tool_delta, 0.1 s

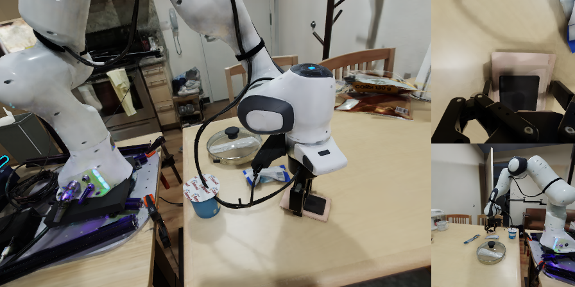R 147 472 388, 0 100 0, 54 0 84, 88. Camera 475, -10 54 83, 98 17 0

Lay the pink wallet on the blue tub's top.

R500500500
